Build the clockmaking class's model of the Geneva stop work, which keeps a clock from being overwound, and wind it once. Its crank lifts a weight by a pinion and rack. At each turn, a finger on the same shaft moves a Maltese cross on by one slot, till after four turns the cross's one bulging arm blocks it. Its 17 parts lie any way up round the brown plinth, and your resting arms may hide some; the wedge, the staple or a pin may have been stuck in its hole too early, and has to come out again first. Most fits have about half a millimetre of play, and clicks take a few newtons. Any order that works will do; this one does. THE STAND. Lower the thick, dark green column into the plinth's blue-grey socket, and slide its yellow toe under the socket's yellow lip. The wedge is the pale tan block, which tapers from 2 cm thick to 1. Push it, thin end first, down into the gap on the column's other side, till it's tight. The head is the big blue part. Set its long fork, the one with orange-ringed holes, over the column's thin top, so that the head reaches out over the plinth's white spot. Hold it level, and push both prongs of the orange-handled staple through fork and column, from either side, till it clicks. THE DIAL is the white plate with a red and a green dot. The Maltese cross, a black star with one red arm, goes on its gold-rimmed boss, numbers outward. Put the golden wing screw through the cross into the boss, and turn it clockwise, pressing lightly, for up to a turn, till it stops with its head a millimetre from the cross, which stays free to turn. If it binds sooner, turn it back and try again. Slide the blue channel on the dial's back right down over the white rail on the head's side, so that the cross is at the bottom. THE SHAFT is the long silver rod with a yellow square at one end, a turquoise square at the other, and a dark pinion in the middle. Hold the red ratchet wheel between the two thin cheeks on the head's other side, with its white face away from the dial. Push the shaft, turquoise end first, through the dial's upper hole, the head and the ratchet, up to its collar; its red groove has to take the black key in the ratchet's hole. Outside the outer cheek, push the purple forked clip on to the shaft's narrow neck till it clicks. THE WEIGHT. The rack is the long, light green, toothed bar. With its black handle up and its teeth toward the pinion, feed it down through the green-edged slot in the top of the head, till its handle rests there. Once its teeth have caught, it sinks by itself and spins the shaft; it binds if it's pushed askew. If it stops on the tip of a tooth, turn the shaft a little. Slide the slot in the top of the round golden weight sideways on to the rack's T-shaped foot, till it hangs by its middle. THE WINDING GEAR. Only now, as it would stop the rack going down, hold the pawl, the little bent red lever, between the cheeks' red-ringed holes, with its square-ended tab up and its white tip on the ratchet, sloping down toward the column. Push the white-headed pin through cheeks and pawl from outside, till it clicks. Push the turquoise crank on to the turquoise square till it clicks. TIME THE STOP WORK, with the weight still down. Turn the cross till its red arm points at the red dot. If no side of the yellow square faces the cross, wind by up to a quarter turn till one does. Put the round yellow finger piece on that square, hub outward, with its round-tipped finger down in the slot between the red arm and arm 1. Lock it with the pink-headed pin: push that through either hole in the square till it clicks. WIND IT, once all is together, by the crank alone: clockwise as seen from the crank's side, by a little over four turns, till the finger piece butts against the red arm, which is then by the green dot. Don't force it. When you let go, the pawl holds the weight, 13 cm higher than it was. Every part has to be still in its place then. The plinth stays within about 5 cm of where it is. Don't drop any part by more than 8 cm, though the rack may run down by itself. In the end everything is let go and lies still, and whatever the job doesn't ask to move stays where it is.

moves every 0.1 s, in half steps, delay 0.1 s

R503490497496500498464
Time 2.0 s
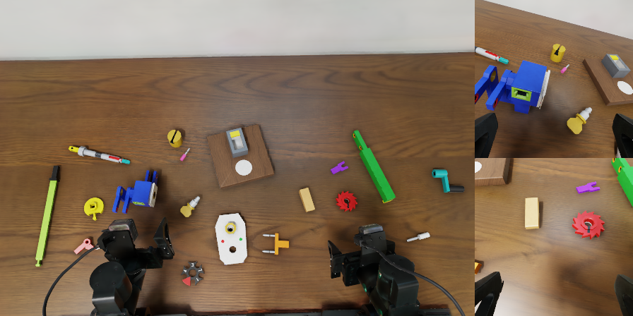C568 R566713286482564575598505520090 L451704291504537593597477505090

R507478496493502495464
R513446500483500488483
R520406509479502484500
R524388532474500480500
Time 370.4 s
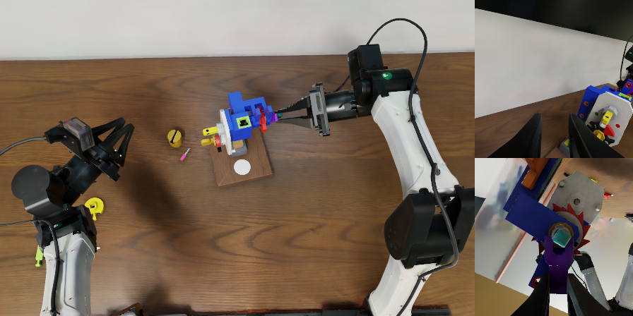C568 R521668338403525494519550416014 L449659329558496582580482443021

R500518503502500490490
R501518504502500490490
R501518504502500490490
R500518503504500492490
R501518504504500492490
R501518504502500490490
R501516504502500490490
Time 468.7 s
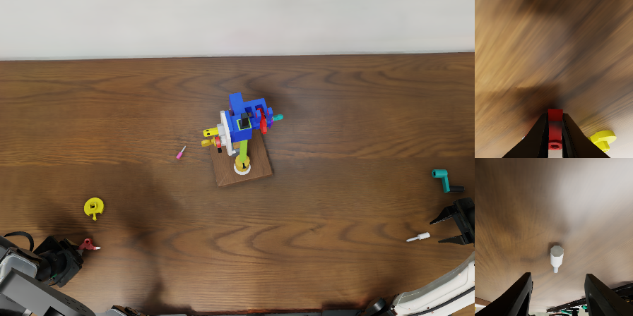C568 R625728292450586486526499403042 L406735279510592537430480568010

R490510500
R490510500
R490508500
R490508500
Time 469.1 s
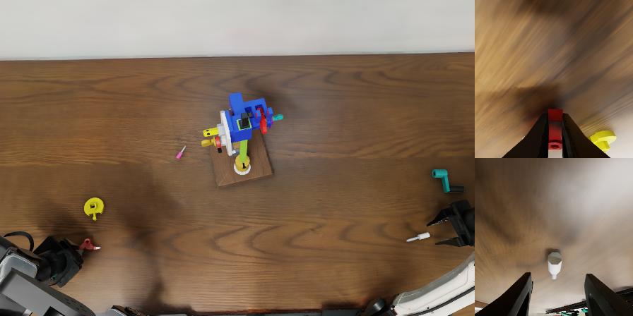C568 R624731291450586486526499403042 L406735279510592537430480568010

R490508500
R490508503
R490508503
R488508505
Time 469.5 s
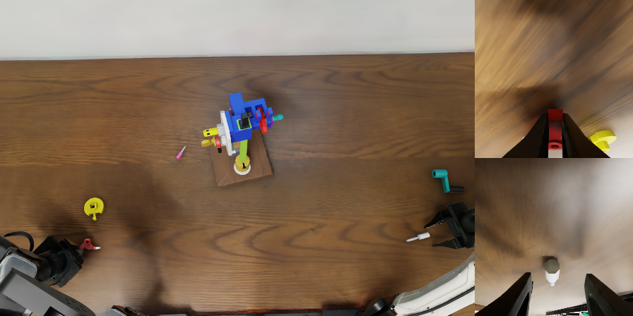C568 R623733291450586486526499403042 L406735279510592537430480568010

R488508505
R487508506
R487508506
R488504507
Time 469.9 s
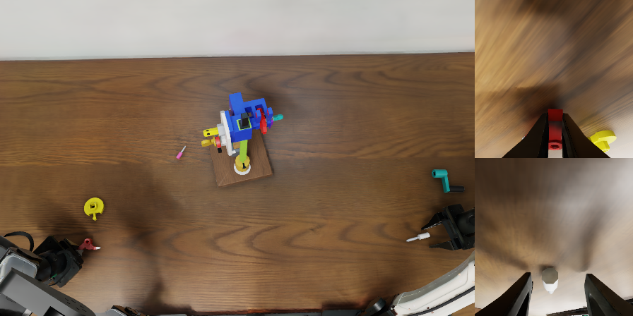C568 R622735290450586486525499403042 L406735279510592537430480568010

R491500508
R491500508
R491500508
R491500508
R489498506
R494500505
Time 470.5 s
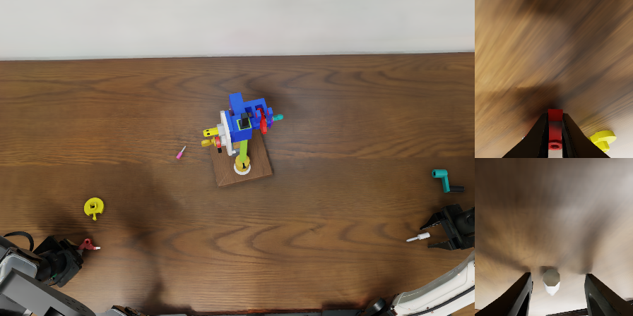C568 R621735290451586486526499403042 L405735279509592537430480568010

R495500504
hold
hold
R500498503
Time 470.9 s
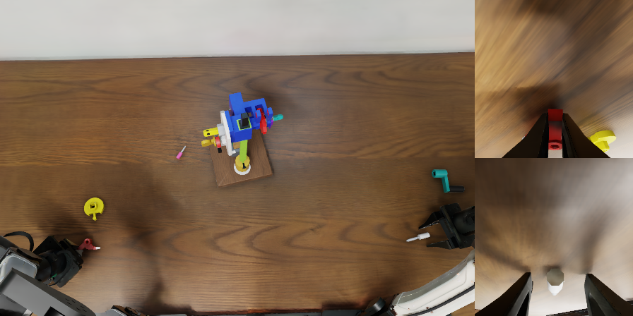C568 R621735291451586486526499403042 L405735279509592537430480568010

R500498503500498500500
R501498504
R504498502
R506498501
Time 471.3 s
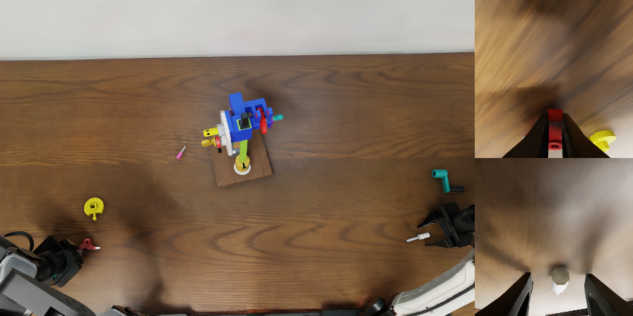C568 R620735291451586486526499404042 L405735279509592537430480568010

R506498501
R506498501
R506498501
R506498501
R506498501
R506498501
R506498501
R504500499
hold
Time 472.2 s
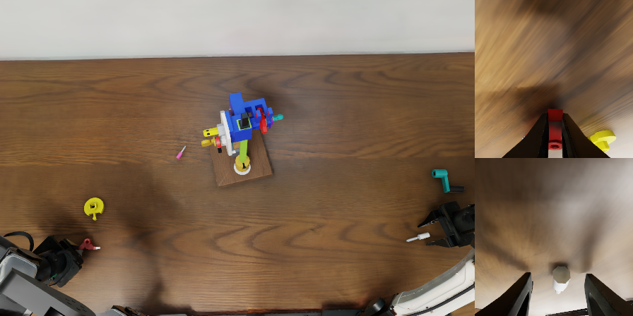C568 R620735292451586486526499404042 L405735279509592537430480568010

hold
R502502499500498500460
R502500499500498500460
R500500500498498501483
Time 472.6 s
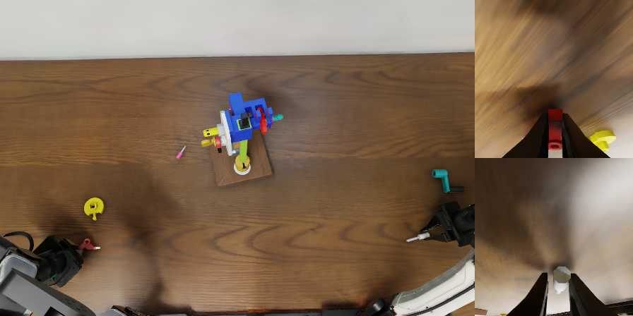C568 R620735292451586486526499404014 L405735279509592537430480568010

R499502498498498501490
R500504500500500500490
R499502498500500500490
hold
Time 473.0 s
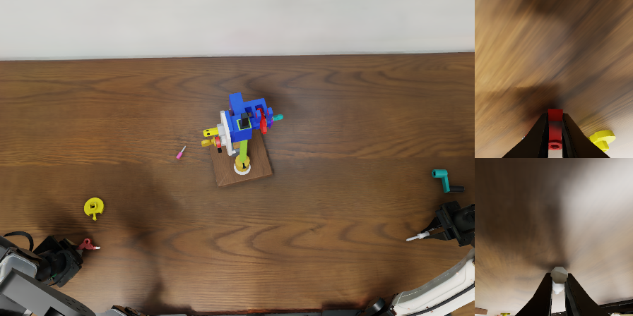C568 R620735292451586486526499404011 L405735279509592537430480568010

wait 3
R500500497 L500498500
R500498497
R500494497 L500492500
R500488497 L501490502
R499480498 L501482502
R499470498 L501478502
R503456500 L501470502
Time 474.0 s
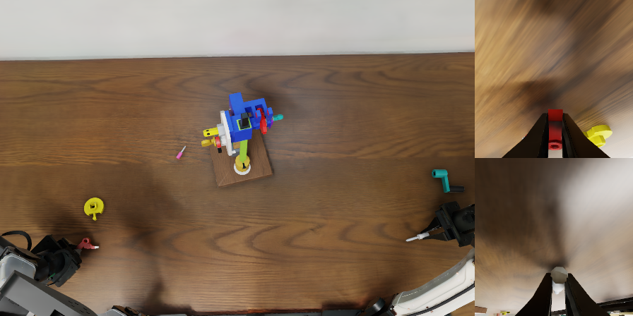C568 R620734291449585485527499404011 L405733279509592537430480568010

R507444505 L498464501
R497418518511502488490 L496450527508518509491
R480398529519502482490 L493440552513534515491
R444386546529506476490 L498434579522552524491
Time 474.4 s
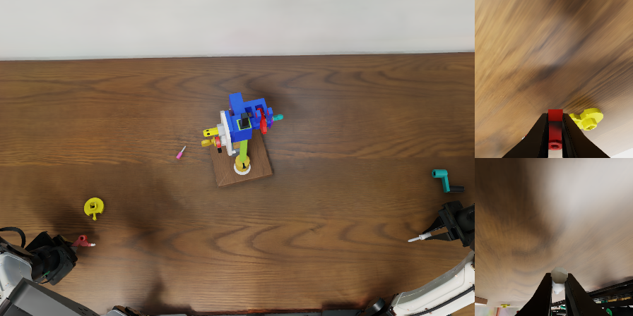C568 R619727291450585485527498404011 L405726281509592538433477570010

R408386558537508475490 L504434593526564528491
R379398570544512482490 L517434597527570530491
R374408580548516489490 L524436599528574528491
R373414585548518502490 L534438596528574528491
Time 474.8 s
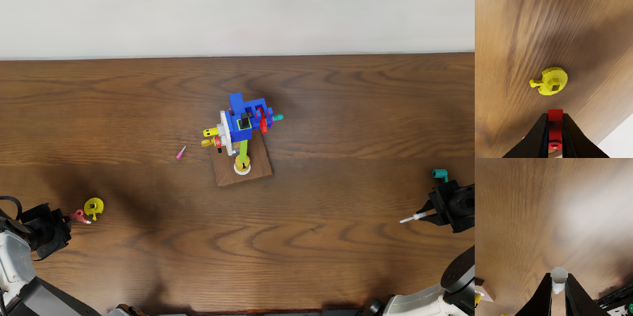C568 R606710301465594504531515406011 L405714296509588547462459583010

R376416589546516512490 L540440594530574530491
R379416589541514521490 L549446592528574528491
R380412588534510526490 L553448591530574530491
R381408585530506530490 L562448589530574530491
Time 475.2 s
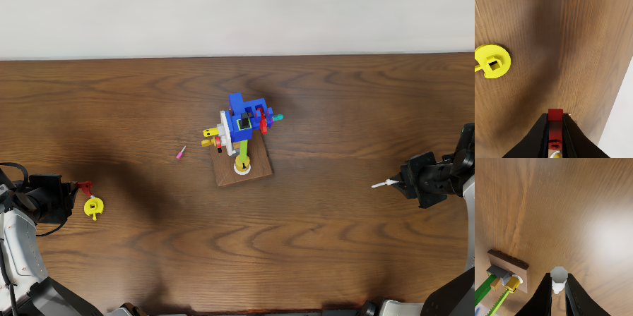C568 R588698317466589529530540413011 L411702312514581557503442581010

R382394589531504532490 L567450588533574530491
R379384586529502533490 L571448584535572531491
R376386576526498535490 L576448580535572531491
R371394567519496536490 L585446575538572531491
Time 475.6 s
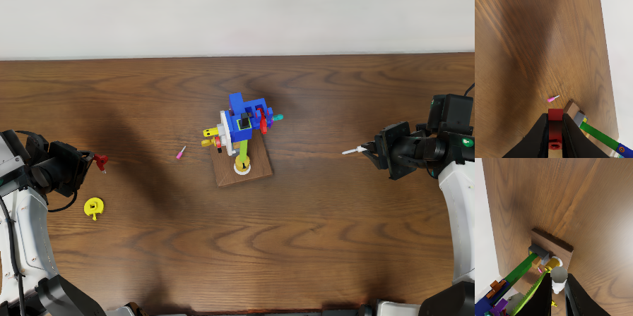C568 R569684332455578543527558423011 L422691326524573564541433562010

R366402558515494537490 L588446573538572531491
R363410545511492535490 L594446565541570531491
R365416531507492533490 L599448561542570530491
R393436515502496527490 L604448554544568529491
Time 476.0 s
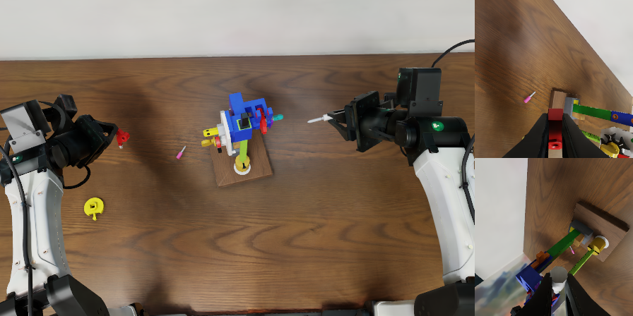C568 R547671342442566548523570432011 L437680337537564567569432527010

R422454502498500520490 L607448549547568529491
R458470499497502513490 L611448541548568528491
R478476502499504508490 L613450534548566528491
R491478505502504506490 L617450526552566525491
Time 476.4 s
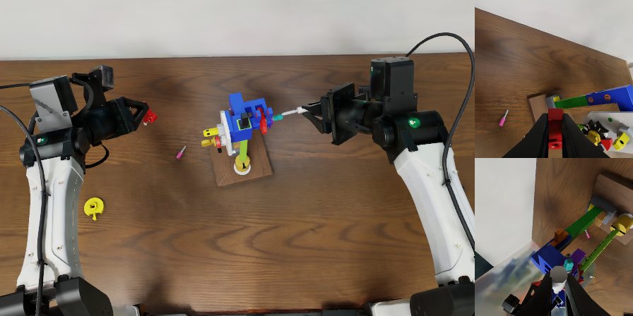C568 R536666342436561546519570432011 L455669344552554566580442484010

R494480505504502505490 L620452521552566525491
R493480504 L621454512555564523491
R494482502 L622456506556564521491
R494482502 L623460495558562520491
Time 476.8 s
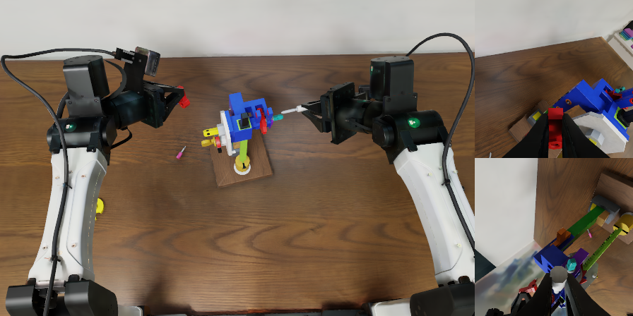C568 R535665343435560547517571431011 L478657347569543558572465440010

R496486501 L623462490559562519491
R497490500 L624468481560560516491
R499494498 L622472475561560515491
R499496498 L616488467559556512491
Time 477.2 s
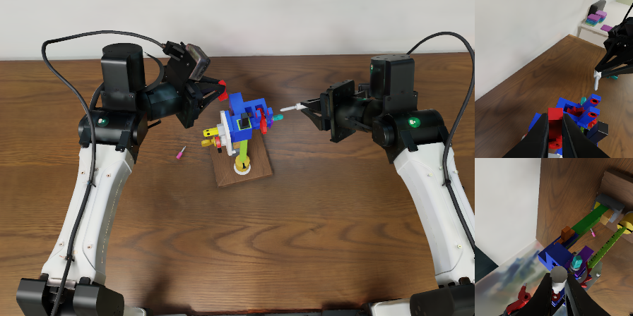C568 R535664343435560547516571432011 L497650344582533547553490416010

R499496498 L610500464559554509491
R499496498 L577526471542540507491
L548558479523526507491
L521564494507514505491
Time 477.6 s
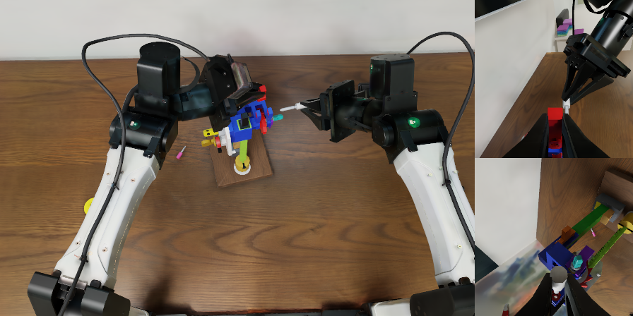C568 R535664343435560547516572432011 L513644338591524534530520407010

L509548498501508504491
L504534502
L505532503
L505532503
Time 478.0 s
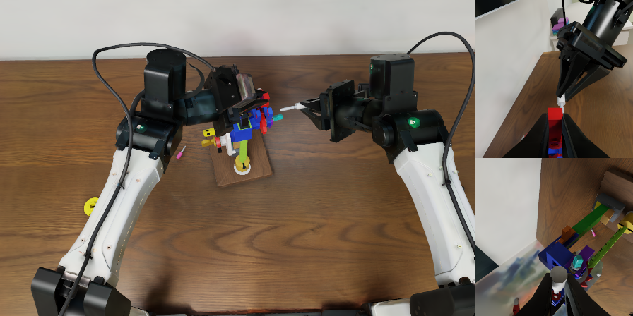C568 R535664343435560547516572432011 L514647337592524532527523406010

L504534505
L504530505
L504524505
L503512503
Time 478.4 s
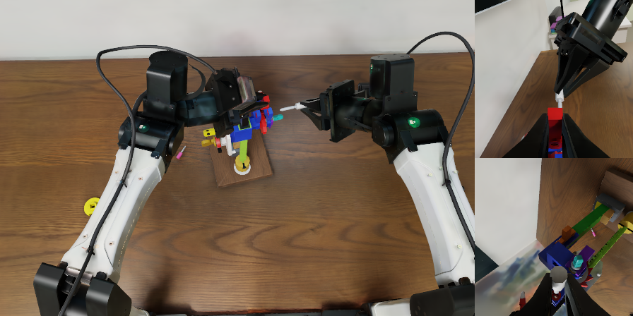C568 R535664343435560547516572432011 L515650338592525531525522406010

hold
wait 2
L498502501
L498504501498498504491
L498504501498498507491
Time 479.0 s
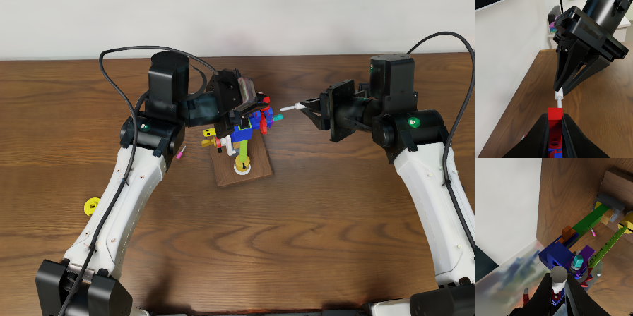C568 R535664343435559547516572432011 L515651338592525530525522406010

L498504501499498508491
L499494506504498507491
L499486508506498508491
L499486508505498509491
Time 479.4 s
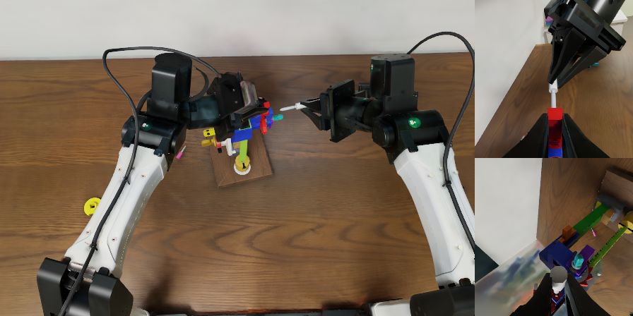C568 R535664343435559548516572432011 L515654337591529528523520405010

L499488508505498509491
L499488508505496509491
L499490508505496509491
L499490508505496509491
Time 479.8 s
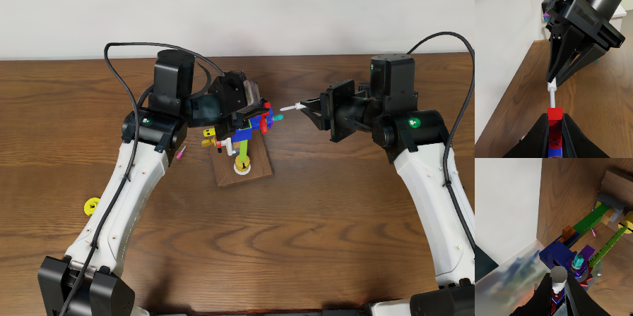C568 R535664343435559548516572432011 L515654337591533527522520404010

L499492508503496510491
L499492508503496510491
L499494508503498510491
L499494508503498510491
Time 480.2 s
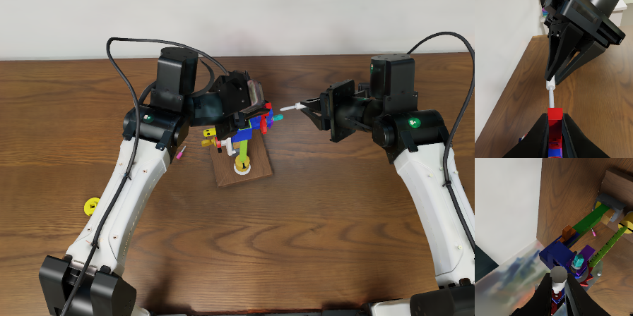C568 R535664343435559548516572432011 L516654336589536527520521404010

L496496508505496509491
L496498508504496507491
L496502508502496506491
L495504509501494504491
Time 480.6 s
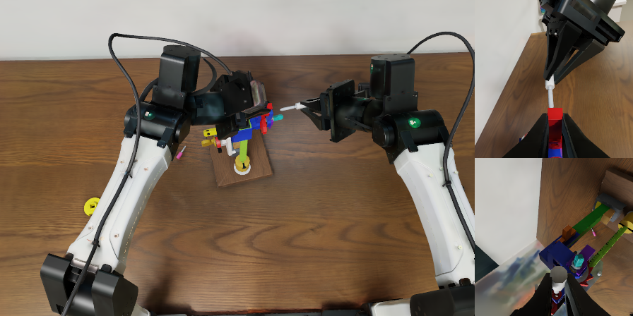C568 R535664343435559548516572432011 L516654336589538526519522404010

L495506509501494504491
L498508510501494504491
L500508510501494504491
L502510509
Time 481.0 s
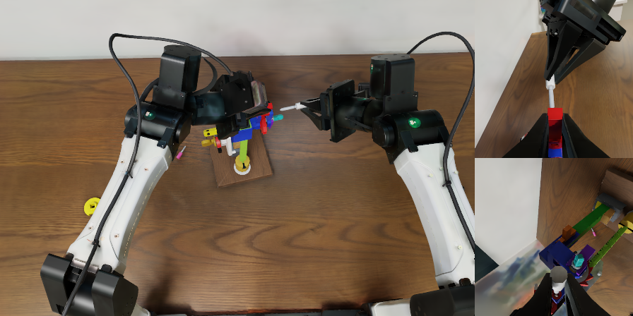C568 R535664343435559547516572432011 L516655337588539527519523405010

L502510509
L496510508497496500491
L494508508
L492508506497496497491
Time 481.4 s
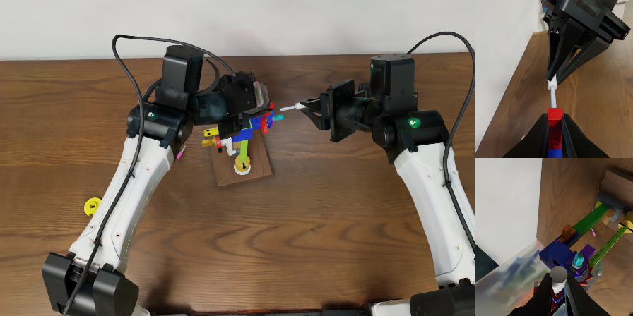C568 R535664343435559547516572432011 L517655337588539528519525405010

L491506505497496497491
L490506503496496495491
L488506502496494495491
L489506499495494497491
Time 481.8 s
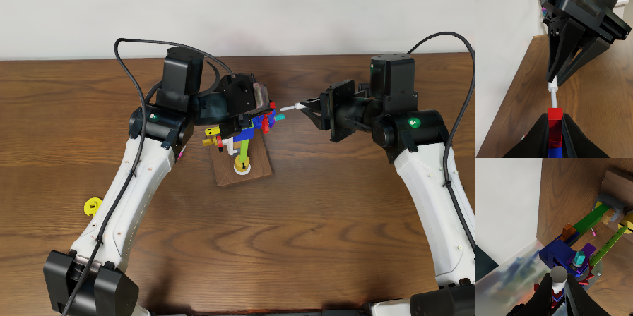C568 R535664343435559547516572432011 L518656338589536528519526405010

L487504497495494497491
L487502497495496497491
L487504497495496497491
L486506499495496497491
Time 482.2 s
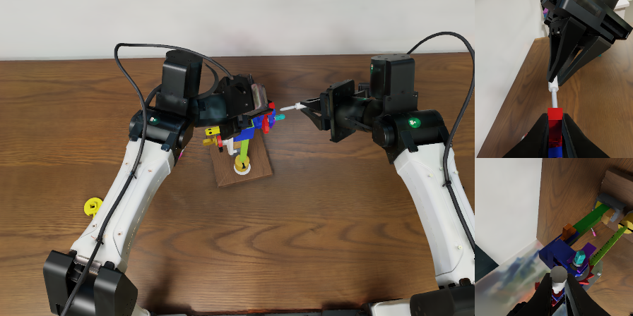C568 R535664343435559547516572432011 L517656338590534528520526405010

L487506500496496495491
L489508499496496495491
L487508500495496497491
L488510502495496497491
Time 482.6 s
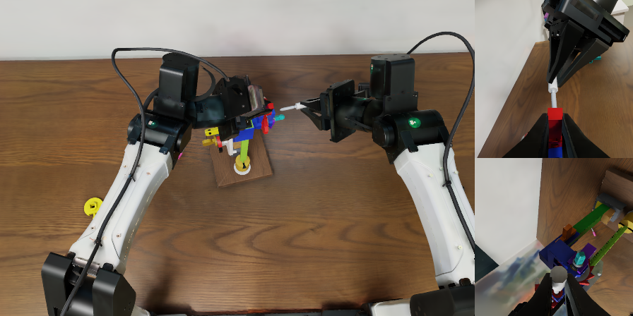C568 R535664343435559547516572432011 L517656337591531528520526406010

L488512502495496497491
L488514502495496497491
L490514503496496498491
L490516503496496498491
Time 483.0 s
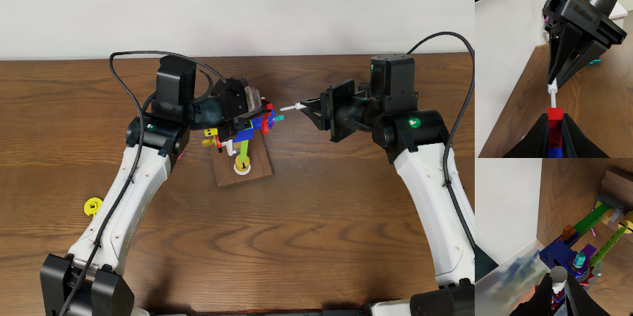C568 R535664343435559547516572432011 L516656337592528528521526406010

L491518505496496498491
L491518505494496499491
L489520506493494498491
L489520506494494499491
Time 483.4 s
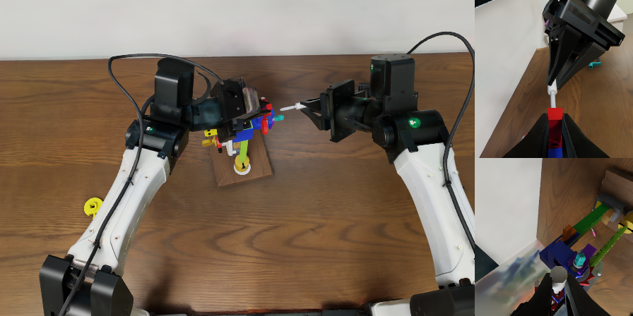C568 R535664343435559547516572432011 L516655337593526528521527406010

L491520505493494501491
L491520508491494502491
L491522508493494504491
L492520506494496502491
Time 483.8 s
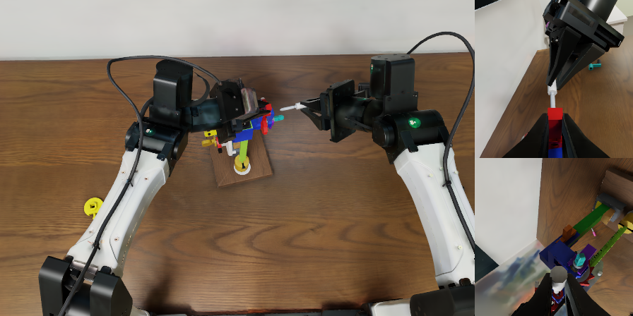C568 R535664343435559547516572432011 L516655336593525528522526406010

L494520508494496502491
L495518507494496502491
L495518507494496502491
L495518507495496504491
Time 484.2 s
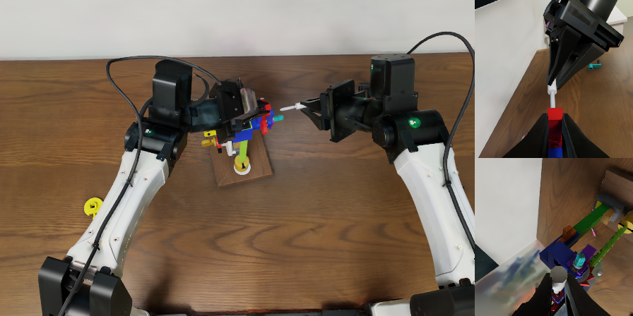C568 R535664343435559547516572432011 L516655336593525528522526406010

L495518507495496504491
L495516507
L495516507
L495516507
L498516507
L496516508
L495516507
L496516508
L496516508
L498516507
L496516508
L496516508
L496514508497498505491
L499512506497498505491
L501510504497498505491
L501508507498498507491
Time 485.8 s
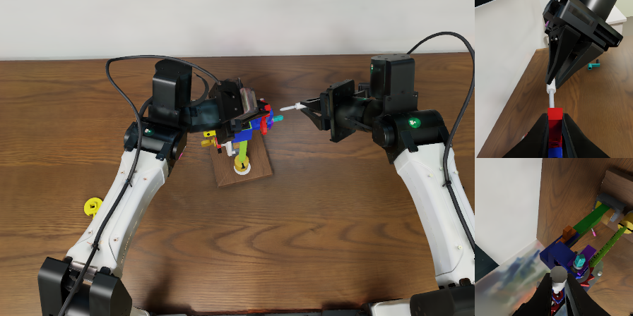C568 R535664343435559547516572432011 L516656336593525528522525406010

L501508507498498507491
L502504509501498507491
L503496510502498506491
L505496512502498506491
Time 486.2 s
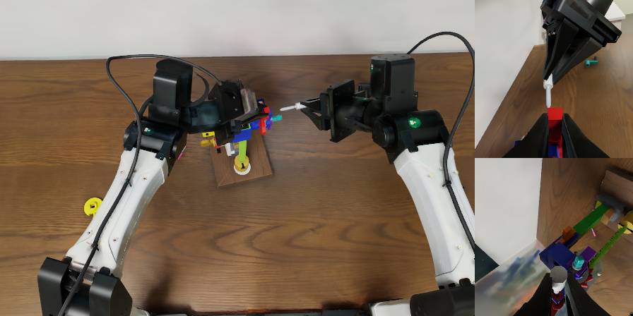C568 R535664343435559547516572432011 L515657336592528527521522405010

L505494509504498505491
L505492509505498506491
L505492509505498506491
L505490509505498506491
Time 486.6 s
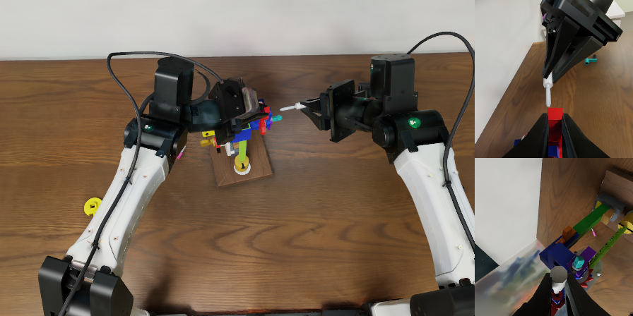C568 R535664343435559547516572432011 L515657336591530527521522405010

L505488509505498506491
L505488509505498506491
L504486507505498506491
L504486507505498506491
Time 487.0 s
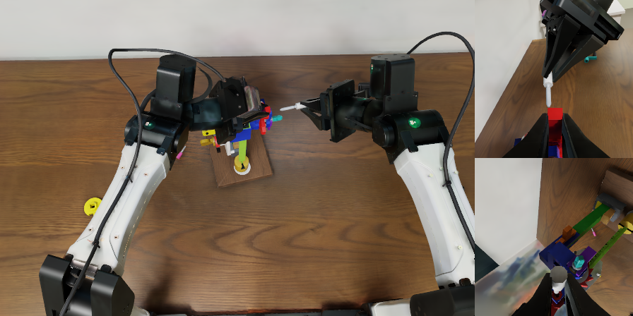C568 R535664343435559547516572432011 L516657336591533527520521404010

L502484506507498505491
L504484505507498505491
L504482505507498505491
L504482505505498506491
